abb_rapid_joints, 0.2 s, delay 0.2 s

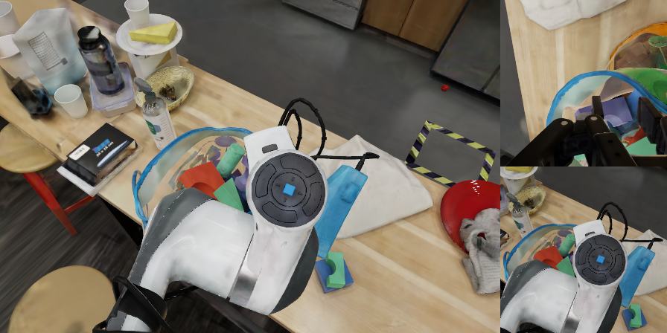R joints 6 -39 1 -146 9 137 -82, 463 74 315, 48 16 -86, -88 15 -46, 37. Camera 147 -10 882, 50 22 -83, 41 -91 0
MoveAbsJ [5.9,-38.7,0.9,-146.0,9.4,136.8,-82.3], vmax, fine, tool0;
g_MoveTo 36.8;

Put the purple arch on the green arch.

MoveAbsJ [10.5,-33.9,3.4,-147.3,18.2,149.8,-74.7], vmax, fine, tool0;
g_MoveTo 37.0;
